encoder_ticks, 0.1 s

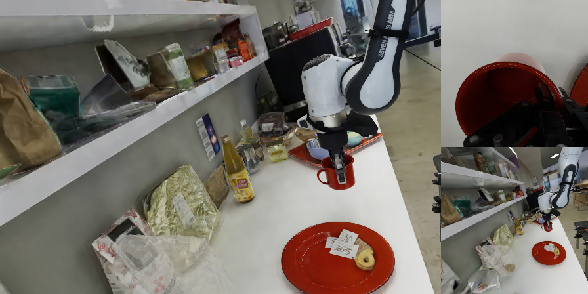R joints -13 8 7 -149 -19 157 3, 442 -39 125, 2 -11 -99, -17 98 -11, 7. Camera 342 720 552, 48 -83 -30, -86 -39 -32
1904,2142,2132,356,1836,3832,2079,7

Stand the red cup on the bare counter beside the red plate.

1888,2148,2128,353,1845,3845,2040,0
